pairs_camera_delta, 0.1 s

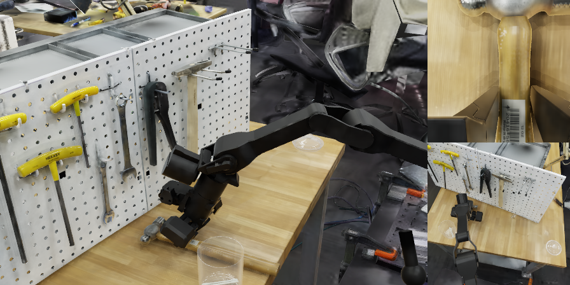R -73 212 1086, -42 78 47, 39 -31 87, 19. Camera 731, 0 -87 -49

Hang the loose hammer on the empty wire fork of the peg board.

position x=+4 y=-8 z=-6 rotation rx=+0.0 ry=+0.0 rz=-0.1 grip=-19
